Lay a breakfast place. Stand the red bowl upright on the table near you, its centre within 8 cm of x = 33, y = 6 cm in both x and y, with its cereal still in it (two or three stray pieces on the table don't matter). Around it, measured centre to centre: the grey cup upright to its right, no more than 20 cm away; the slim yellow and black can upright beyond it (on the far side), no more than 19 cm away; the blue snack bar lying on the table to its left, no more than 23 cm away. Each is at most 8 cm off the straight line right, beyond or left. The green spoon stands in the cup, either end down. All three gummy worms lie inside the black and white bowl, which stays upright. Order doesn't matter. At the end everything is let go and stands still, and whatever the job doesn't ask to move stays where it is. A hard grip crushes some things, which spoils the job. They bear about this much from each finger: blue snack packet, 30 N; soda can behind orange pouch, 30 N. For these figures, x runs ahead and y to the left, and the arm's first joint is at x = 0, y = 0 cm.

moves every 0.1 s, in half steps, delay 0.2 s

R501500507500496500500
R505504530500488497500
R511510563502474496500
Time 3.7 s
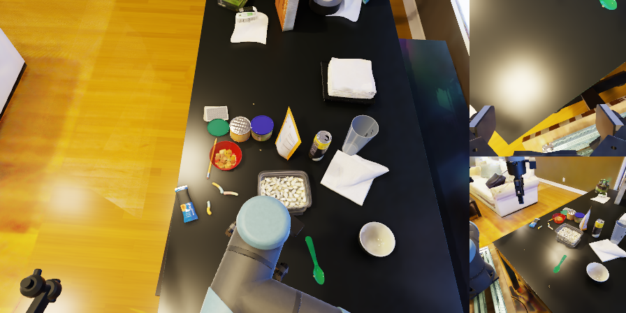C563 R512686283501600501575500434085

R513520598502462493500
R511530630500450492500
R505546656501440489500
R494566677501432486500
R478590689501426486500
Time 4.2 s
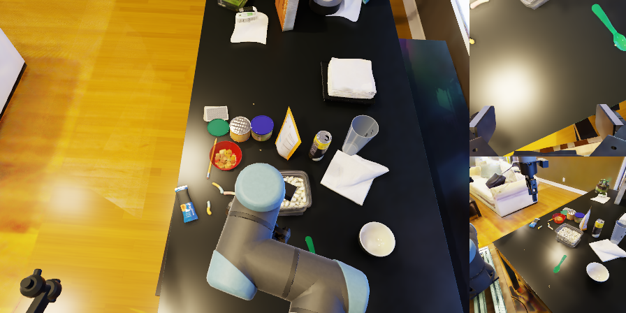C563 R514689302505600503589496455085

R459612695499422484500
R443632691499420484500
R428650680501422483500
R414662662498426483500
R407668639498430483500
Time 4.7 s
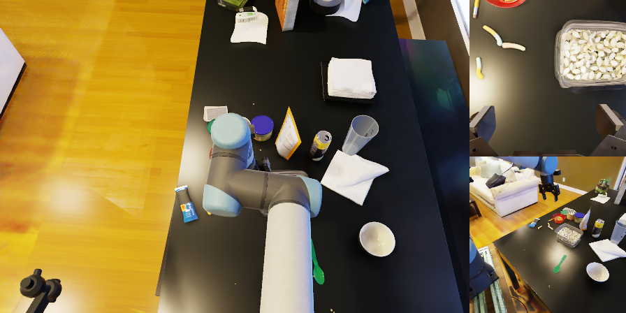C563 R506711345514599510598485512085

R404666615498436483500
R410656588498442486500
R421634565499452487500
R440606541498464491500
R462568521499478493500
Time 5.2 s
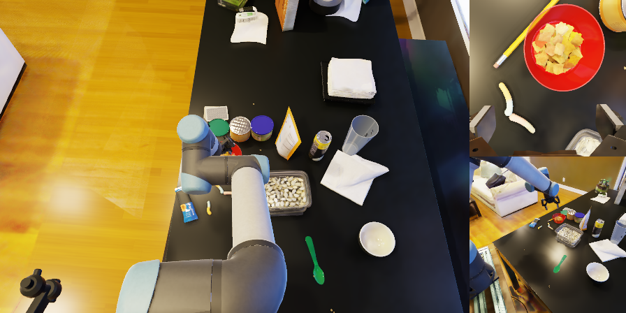C563 R486747373519597518577474558085

R483532508497490497500
R496510501
R501504499
R500504497
R500504497
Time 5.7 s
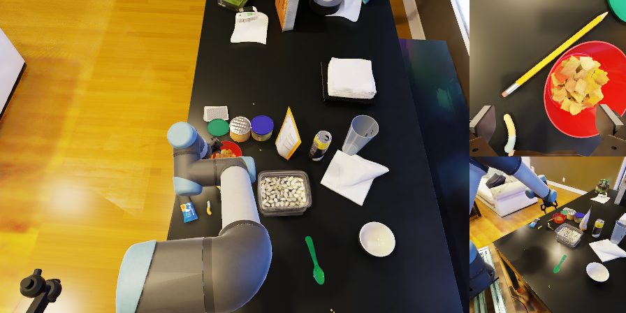C563 R480757378520596520568472568085

R500504497
R501504499
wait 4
R503510500500500500460
R505520503500500500460
R507528505500500500460
